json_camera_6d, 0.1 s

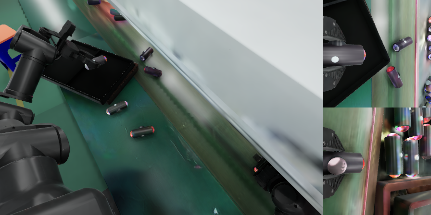R 450 244 720, 41 13 90, 66 64 -39, 44. L -345 -238 862, 50 15 85, 56 69 -46, 49. Camera 764, 0 -52 -85
{"right": {"position": [0.450, 0.244, 0.720], "rotation": [0.625, -0.761, -0.174, 0.665, 0.635, -0.393], "gripper": 0.044}, "left": {"position": [-0.345, -0.238, 0.862], "rotation": [0.660, -0.703, -0.265, 0.557, 0.694, -0.456], "gripper": 0.049}}

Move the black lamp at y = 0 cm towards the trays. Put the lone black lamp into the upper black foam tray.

{"right": {"position": [0.448, 0.244, 0.721], "rotation": [0.628, -0.760, -0.165, 0.666, 0.635, -0.391], "gripper": 0.010}, "left": {"position": [-0.414, -0.256, 0.867], "rotation": [0.586, -0.783, -0.208, 0.681, 0.615, -0.398], "gripper": 0.010}}
